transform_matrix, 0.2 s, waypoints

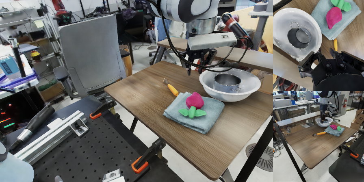R 680 21 102, 5 10 -99, -82 57 2, 41. Camera 187 -326 419, 42 72 -55, 80 -58 -14
matrix: -0.568 -0.822 0.048 0.680 -0.816 0.569 0.100 0.021 -0.109 0.017 -0.994 0.102; gripper: 0.041

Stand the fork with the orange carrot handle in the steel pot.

matrix: -0.360 -0.930 0.067 0.612 -0.910 0.367 0.193 0.058 -0.204 0.008 -0.979 0.095
